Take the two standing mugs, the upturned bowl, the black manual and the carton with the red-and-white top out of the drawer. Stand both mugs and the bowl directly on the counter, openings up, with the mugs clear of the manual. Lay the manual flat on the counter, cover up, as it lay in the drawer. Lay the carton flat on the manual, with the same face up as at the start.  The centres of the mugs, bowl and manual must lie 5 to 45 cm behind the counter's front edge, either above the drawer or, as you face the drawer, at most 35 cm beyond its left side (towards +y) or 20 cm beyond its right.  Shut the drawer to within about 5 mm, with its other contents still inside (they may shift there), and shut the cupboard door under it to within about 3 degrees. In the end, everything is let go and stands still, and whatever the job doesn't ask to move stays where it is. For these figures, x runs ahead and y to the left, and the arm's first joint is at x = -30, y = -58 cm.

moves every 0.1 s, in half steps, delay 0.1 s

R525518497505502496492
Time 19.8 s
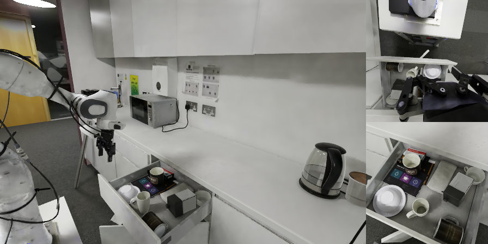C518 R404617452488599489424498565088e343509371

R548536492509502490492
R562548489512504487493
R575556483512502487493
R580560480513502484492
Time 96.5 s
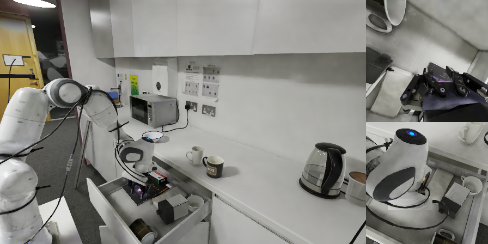C518 R438678462479597492407483532060e387527424

hold
R504520499
R507538495
R509546495
R512554498
R513556500
R512554504
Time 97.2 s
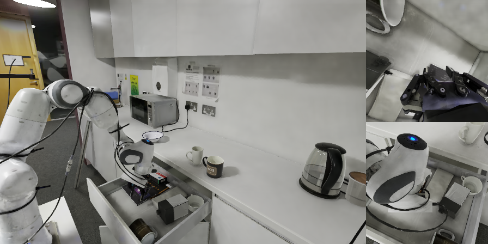C518 R438682460479597491407483532060e387529426

R514550508
R515542511
R518538513
R518536514
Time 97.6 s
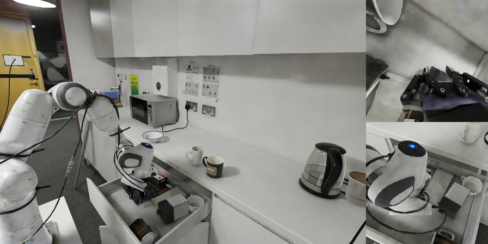C518 R437686460479597491407483532060e389531427

R518534514
R518532513
R518530513
R518528513
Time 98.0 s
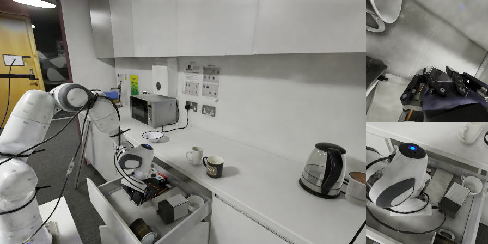C518 R437688460479597491407483532060e389532428

R518526514
R516526515
R516526515
R516526513
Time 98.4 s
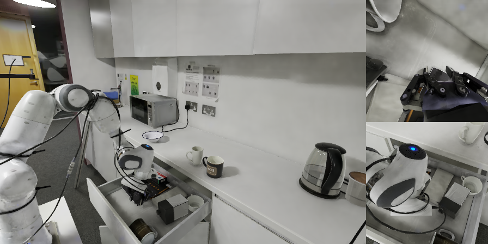C518 R437688460479597491407483532060e390532428

R516526513
R518524513
R518524513
R518522513
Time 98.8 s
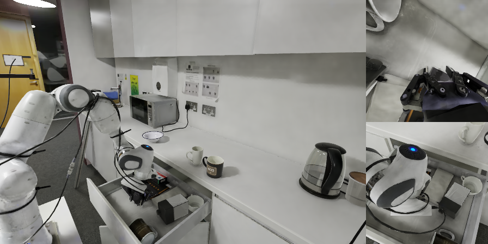C518 R437689460479597491407483532060e390533429

R514520510
R509516507
R504508505
R501502504
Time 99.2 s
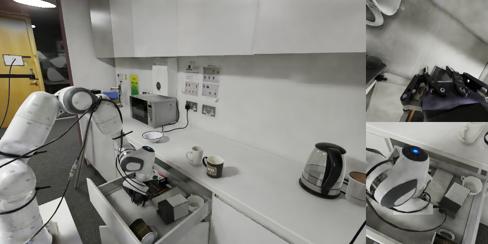C518 R439691461480598492407483532060e392535429

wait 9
R497504499
R497506499
R497506499
R497506499
R497506499
R497506499
R497506499
R497506499
R497506499
R497506499
R497506499
R497506499
R497506499
R497506499
R497506499
R497496499
R497486499
R496490500
R494492502
R488492509
R484494515
R478494521
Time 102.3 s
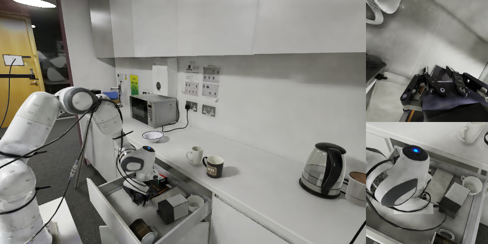C518 R439691462480598492407483532060e392535430

R474494523
R477494519
R479494519
R480492516
